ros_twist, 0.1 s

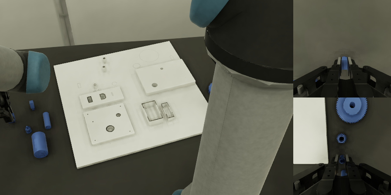R 412 -317 37, 0 0 -100, 15 -99 0, 12. L 502 257 42, -1 0 -100, 100 9 -1, 11. Camera -126 4 716, 67 -12 -73, -17 -98 0

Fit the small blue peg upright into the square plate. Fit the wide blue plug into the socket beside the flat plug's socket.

right_twist: {linear: {x: 0.000, y: 0.000, z: 0.000}, angular: {x: 0.00, y: 0.00, z: 0.00}}
right_gripper: {position: 0.000}
left_twist: {linear: {x: 0.026, y: -0.135, z: 0.143}, angular: {x: 0.01, y: 0.00, z: -0.82}}
left_gripper: {position: 0.000}
